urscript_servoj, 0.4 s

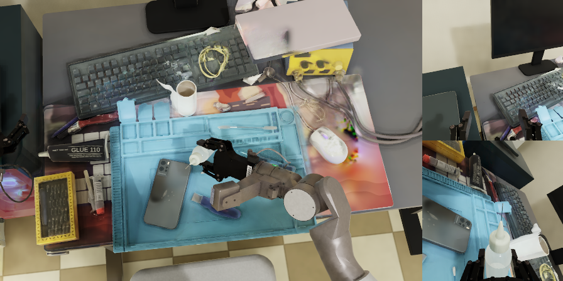R joints -11 22 -11 -114 -32 -8 45, 401 -42 89, 55 74 -39, 72 -20 66, 36. L joints 6 12 -30 -126 -1 48 -47, 471 328 236, 92 -28 -27, -29 -96 2, 70. Camera 91 -23 1058, 33 -4 -94, -13 -99 0
servoj([-0.2002, 0.3782, -0.1855, -1.9875, -0.5519, -0.1474, 0.7795]) # right
rq_move(124) # right
servoj([0.1013, 0.2075, -0.5284, -2.1980, -0.0244, 0.8343, -0.8179]) # left
rq_move(0) # left

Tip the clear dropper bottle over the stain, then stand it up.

servoj([-0.0278, 0.4625, -0.4014, -2.0140, -0.9558, -0.3114, 0.7399]) # right
rq_move(172) # right
